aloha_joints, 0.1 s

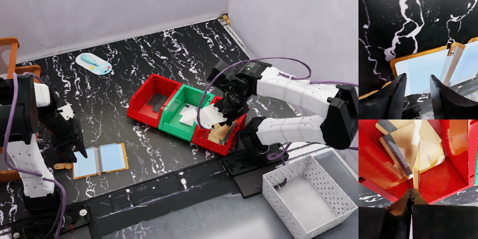R joints 34 37 31 -67 4 -76, 130 -278 90, 28 8 -96, 90 31 29, 0. L joints -13 94 48 -43 20 -5, 204 198 21, -5 -33 -94, -10 -94 33, 31. Camera -579 169 964, 63 -24 -74, -36 -93 0
[-0.221, 1.635, 0.835, -0.753, 0.340, -0.094, 0.36, 0.588, 0.653, 0.534, -1.174, 0.072, -1.325, 0.00]

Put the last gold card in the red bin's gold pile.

[-0.224, 1.685, 0.822, -0.698, 0.338, -0.103, 0.35, 0.576, 0.638, 0.485, -1.109, 0.067, -1.344, 0.00]
